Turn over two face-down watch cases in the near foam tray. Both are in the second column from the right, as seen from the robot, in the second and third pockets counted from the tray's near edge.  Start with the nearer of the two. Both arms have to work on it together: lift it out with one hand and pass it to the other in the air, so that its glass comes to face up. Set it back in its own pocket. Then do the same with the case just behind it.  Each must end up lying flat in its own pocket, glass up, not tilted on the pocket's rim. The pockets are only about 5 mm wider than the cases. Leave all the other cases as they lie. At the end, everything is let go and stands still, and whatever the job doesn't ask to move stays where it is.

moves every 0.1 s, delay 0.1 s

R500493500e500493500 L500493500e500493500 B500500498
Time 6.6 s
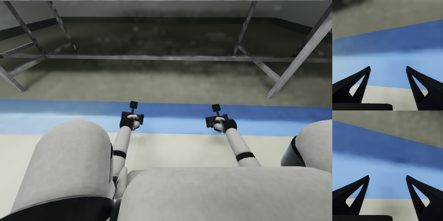C546 R579660384512568572598480503089e570603269 L439655389488565575598521498089e449602271

R497487499e500486499 L501486501e500486501
R497481500e500481499 L502480501e500481500
R497480500e499479500 L501479501e501479501
R498480499e499477500 L501477501e501477501
R497479499e500477499 L502477501e501477501
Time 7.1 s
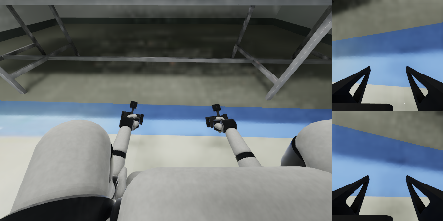C546 R579660384512568572598480503089e570604269 L439655389488565575598521498089e448603271

R497479500e500478499 L501478501e501478501
R497479500e500478500 L501478501e501478501
R498479500e500478499 L502478501e501478501
R498479499e500478499 L502478501e501478501
R497480499e500478499 L502478501e501478501
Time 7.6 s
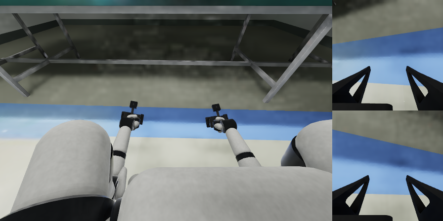C546 R579660384512568572598480503089e570604269 L439655389488565575598521498089e448603271

R497479500e500478500 L502478501e501478501
R498479500e500478500 L502478501e501478501
R498480499e500479499 L502478501e501478501
R497480499e500479499 L501478501e501478501
R497480500e500479500 L501479501e500478501
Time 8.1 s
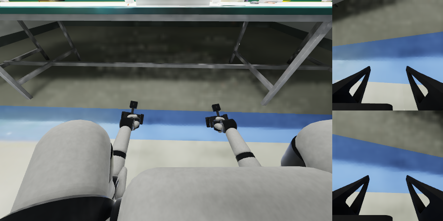C546 R579660384512568572598480503089e570604269 L439654389488565575598521498089e448603271

R497479500e500478500 L501479500e500478501
R498480499e500478499 L500479500e500478500
R498479499e500478499 L500478500e500478500
R497480499e500478499 L501479500e500478500
R497479500e500478500 L500478500e500478500
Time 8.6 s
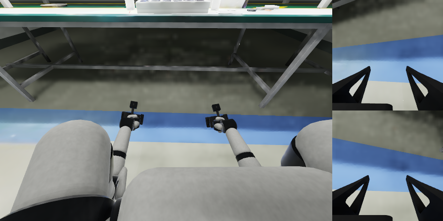C546 R579660384512568572598480503089e570604269 L439655389488565575598521498089e448603271

R497479500e500478500 L500478500e500478500
R497480500e500479500 L500479500e500478500
R498480499e500479499 L500478500e500478500
R498480499e500478499 L500478500e500478500
R497479500e500478500 L500478500e500478500
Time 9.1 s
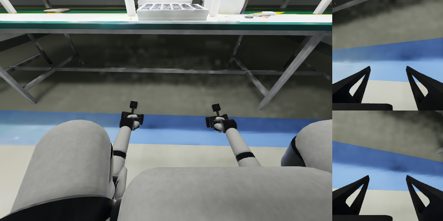C546 R579660384512568572598480503089e570604269 L439655389488565575598521498089e448603271

R497479500e500478500 L500478500e500478500
R498480499e500478499 L501478500e500478500
R498479500e500478499 L501478501e500478501
R497480500e500478500 L500478500e500478500
R497480499e500478499 L500479500e500478500
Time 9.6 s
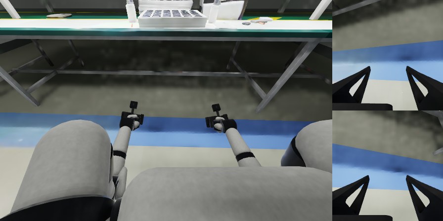C546 R579660384512568572598480503089e570604269 L439655389488565575598521498089e448603271

R498479499e500478499 L500479500e500478500
R498479500e500478499 L500479500e500478500
R497480500e500478500 L500478500e500478500
R497479500e500478499 L500478500e500478500
R498479500e500478499 L500478500e500478500
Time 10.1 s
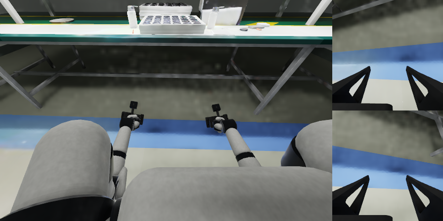C546 R579660384512568572598480503089e570604269 L439655389488565575598521498089e448603271

R497479500e500478499 L500478500e500478500
R497479500e500479499 L500478500e500478500
R497479500e500479499 L500478500e500478500
R497479500e500478499 L500478500e500478500
R497479500e500478499 L500478500e500478500
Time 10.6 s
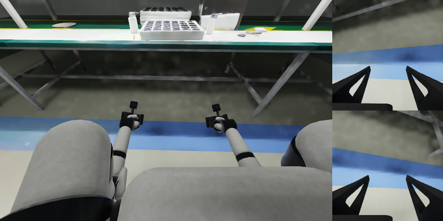C546 R579660384512568572598480503089e570604269 L439655389488565575598521498089e448603271

R497479500e500478499 L499478500e500478500
R497479500e500478499 L500478500e500478500
R498479500e500478499 L500478500e500478500
R499478500e500478499 L500478500e500478500
R499479499e500478499 L500478500e500478500
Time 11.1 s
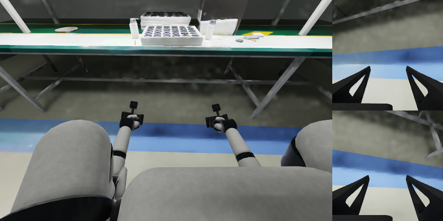C546 R579660384512568572598480503089e570604269 L439655389488565575598521498089e448603271

R499479499e500478499 L500478500e500478500
R499479500e500478500 L500478501e500478500
R499478500e500478500 L500478501e500478500
R499479499e500478499 L500478500e500478500
R499479499e500478499 L501478500e500478500
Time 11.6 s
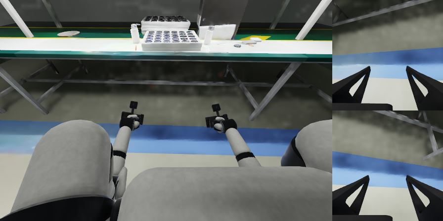C546 R579660384512568572598480503089e570604269 L439655389488565575598521498089e448603271

R499478500e500478500 L501478500e500478500
R499478500e500478500 L500478500e500478500
R499479500e500478500 L500478500e500478500
R499479499e500479499 L500478500e500478500
R499479499e500479499 L500478500e500478500
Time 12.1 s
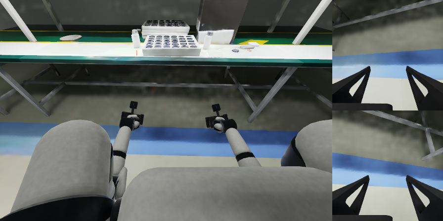C546 R579660384512568572598480503089e570604269 L439655389488565575598521498089e448604271

R499479500e500479500 L500478500e500478500
R499484500e500484500 L500484500e500484500
R499491499e500491499 L500491500e500491500
R500497499e500496500 L499497500e501496500
Re500498500 L500498500e501498500
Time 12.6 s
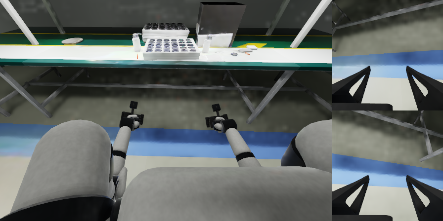C546 R579660385512568572598480503089e570603269 L439655389488565575598521498089e448603271

Re499498500 Le501498500
Re499498500 Le500498500
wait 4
R499493500e500492500 L499492500e500492500
R500486499e500485500 L500485500e500485500
R500481500e500480500 L500480500e500480500
R500479500e500479500 L500478500e500478500
R500479500e500478500 L500478501e500478500
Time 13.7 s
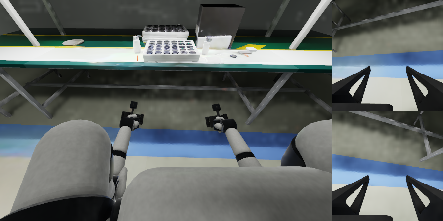C546 R578659385512568573598480503089e570604269 L439655389488565575598521498089e448603271

R501479499e500478500 L500478500e500478501
R501479499e500478500 L500479500e500478500
R500479500e500478500 L500479500e500478500
R500479500e500478500 L500479500e500478500
R501479499e500478500 L500479500e500478500
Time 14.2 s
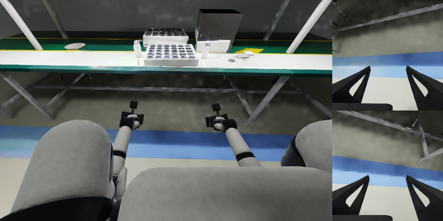C546 R578659385512568573598480503089e570604269 L439655389488565575598521498089e448603271

R501479499e500478500 L500479500e500478500
R500479499e500478500 L500479500e500478500
R500479499e500478500 L500478500e500478500
R500479500e500478500 L500478500e500478500
R500479500e500478500 L500478500e500478500
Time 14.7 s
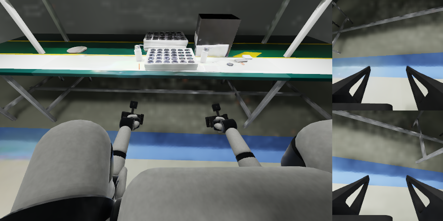C546 R578659385512568573598480503089e570604269 L439655389488565575598521498089e448603271

R500479500e500478500 L500478500e500478500
R500479500e500478500 L500478500e500478500
R500479500e500478500 L499478500e500478500
R500478500e500478500 L499479500e500478500
R500478500e500478500 L500479500e500478500
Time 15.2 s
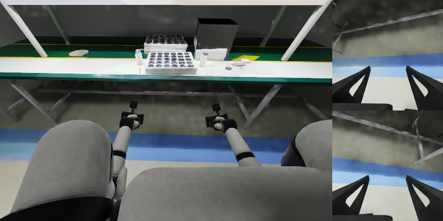C546 R578659385512568573598480503089e570604269 L439655389488565575598521498089e448603271

R500478499e500478500 L500478500e500478500
R500479499e500478500 L500478500e500478500
R500479499e500478500 L500478500e500478500
R500479500e500478500 L500478500e500478500
R500479500e500479500 L500478500e500478500
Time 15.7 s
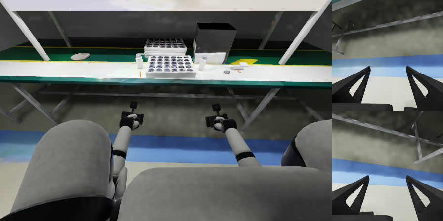C546 R578659385512568573598480503089e570604269 L439655389488565575598521498089e448603271

R500478500e500479500 L500478500e500478500
R500478500e500478500 L500479500e500478500
R501479499e500478500 L500479500e500478500
R500482499e500481500 L500481500e500481500
R500489499e500488500 L500488500e500488500
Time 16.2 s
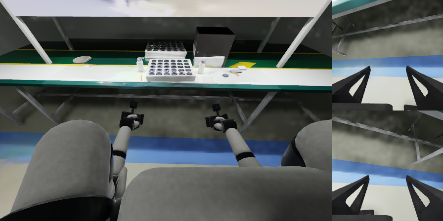C546 R578659385512568572598480503089e570605269 L439654389488565575598521498089e448604271

R500496500e499493500 L500495500e500493500
Re498495500 Le500495500
Re498495500 Le501495500
Re499495500 Le501495500
hold
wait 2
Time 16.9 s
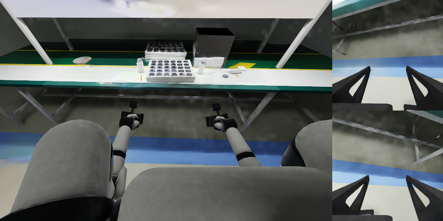C546 R578658385512568573598480503089e571604268 L439654389488565575598521498089e447603270

hold
R499491495499497500495 L500491496501506501495
R499481492498494500495 L501483493501511502495
R497467489497490501490 L501473488502518502490
R494462484496487502490 L504470483502524503490
R489457480495485501490 L504466479502527504490
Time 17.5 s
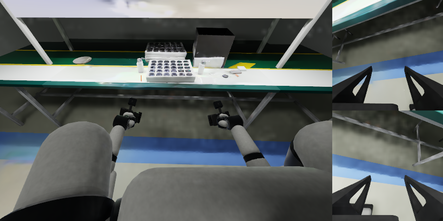C546 R576647381501571570597482517075e578601265 L441643386505562579594524475075e436599264

R486459477494485501490 L505462478503529505490
R481458478495485501490 L506459477503529505490
R479458478495485501490 L509461475503530505493
R473461478495484501490 L513463474503530505500
R472461481496485501492 L515465473502530505500
